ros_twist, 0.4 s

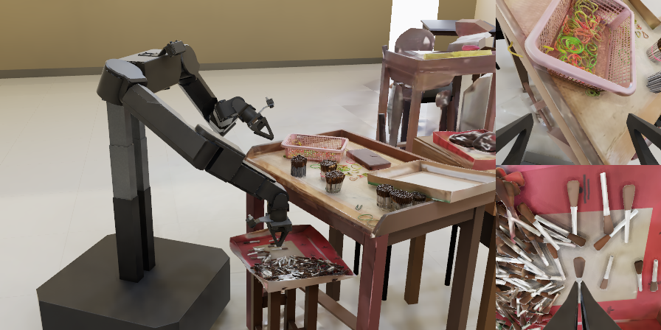R 518 -139 -180, 3 1 -100, -53 85 -1, 2. L 368 224 65, 78 -3 -63, 27 -89 37, 99. Camera 998 -1725 695, -33 88 -34, 94 35 0

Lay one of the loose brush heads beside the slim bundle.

right_twist: {linear: {x: -0.056, y: -0.002, z: 0.091}, angular: {x: 0.02, y: 0.00, z: -0.69}}
right_gripper: {position: 0.000}
left_twist: {linear: {x: 0.000, y: 0.000, z: 0.000}, angular: {x: 0.00, y: 0.00, z: 0.00}}
left_gripper: {position: 0.099}
